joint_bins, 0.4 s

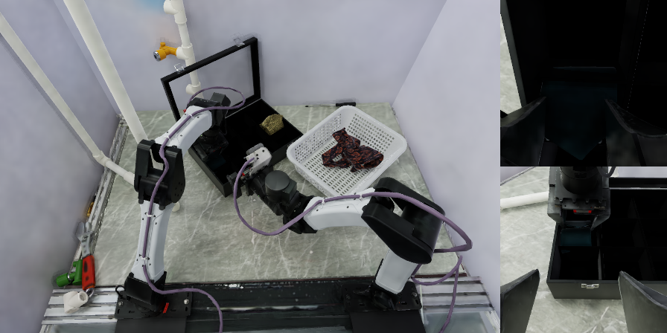R joints 54 101 46 49 18 1, 328 63 160, 81 58 -10, 59 -81 1, 80. L joints -20 134 119 -65 -20 -54, 463 172 63, 27 27 -92, 60 -80 -5, 52. Camera -141 32 851, 57 0 -82, -2 -100 -2

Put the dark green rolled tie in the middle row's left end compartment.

128 128 128 128 128 128 233 128 128 127 129 128 128 192
